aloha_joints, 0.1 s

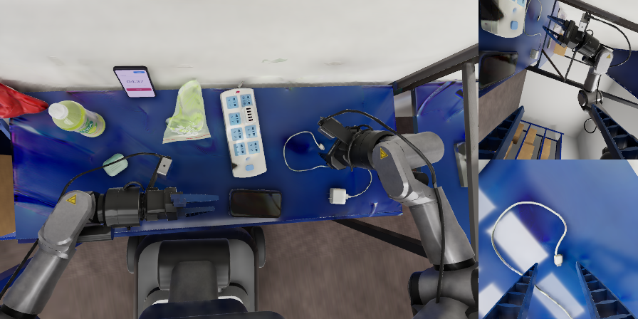R joints -21 -63 24 -86 108 -67 47, 361 -363 47, 13 19 -97, 82 -58 -1, 51. L joints 0 29 -27 -95 -63 -62 -95, 216 -31 162, 4 -100 -8, 36 -6 93, 94. Camera 297 -15 870, 3 -12 -99, 0 -99 12
[-0.008, 0.501, -0.470, -1.664, -1.108, -1.076, -1.654, 0.93, -0.363, -1.103, 0.423, -1.500, 1.893, -1.168, 0.826, 0.51]

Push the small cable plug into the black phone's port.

[-0.078, 0.503, -0.520, -1.703, -1.295, -1.016, -1.495, 0.94, -0.363, -1.103, 0.423, -1.500, 1.893, -1.168, 0.826, 0.50]
